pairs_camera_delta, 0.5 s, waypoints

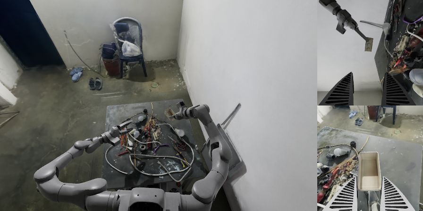R 125 91 1345, -38 16 91, 86 -31 41, 62. L -218 158 1249, 76 -36 54, -8 78 63, 79. Camera 1281, 1 -63 -78

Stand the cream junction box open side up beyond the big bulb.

R: position x=+53 y=-6 z=+47 rotation rx=+1.2 ry=+18.8 rz=+14.1 grip=-27 | L: position x=-51 y=+0 z=-16 rotation rx=+0.9 ry=-4.8 rz=-6.5 grip=+2
